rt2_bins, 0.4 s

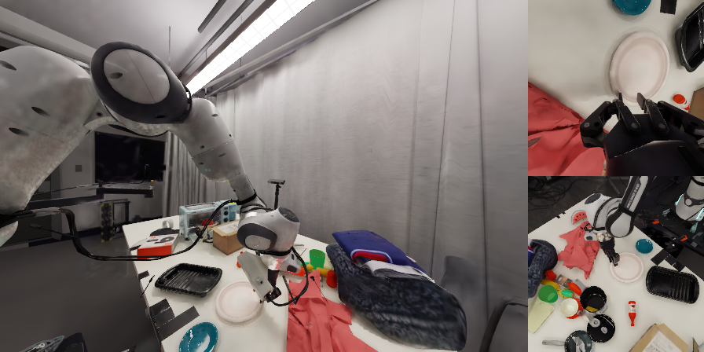R 554 -42 37, 3 36 -93, 10 93 36, 38. Camera 182 -409 480, 72 69 -3, 69 -72 2

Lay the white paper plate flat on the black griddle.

0 106 116 126 128 127 150 145
